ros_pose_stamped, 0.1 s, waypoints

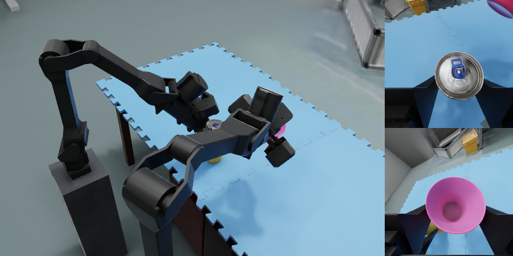R 431 -75 192, 72 44 -54, 16 -86 -49, 66. L 372 63 91, 61 -31 -73, -45 -89 0, 50. Camera -107 -548 794, 41 63 -66, 83 -55 -1
right_pose: {position: {x: 0.4306, y: -0.0750, z: 0.1921}, orientation: {x: -0.877, y: 0.031, z: -0.401, w: 0.263}}
right_gripper: {position: 0.0660}
left_pose: {position: {x: 0.3721, y: 0.0626, z: 0.0913}, orientation: {x: 0.905, y: -0.217, z: 0.356, w: 0.087}}
left_gripper: {position: 0.0496}

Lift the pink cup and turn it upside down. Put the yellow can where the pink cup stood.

right_pose: {position: {x: 0.4306, y: -0.0748, z: 0.1918}, orientation: {x: -0.876, y: 0.027, z: -0.401, w: 0.264}}
right_gripper: {position: 0.0598}
left_pose: {position: {x: 0.3721, y: 0.0625, z: 0.0913}, orientation: {x: 0.906, y: -0.215, z: 0.354, w: 0.085}}
left_gripper: {position: 0.0857}
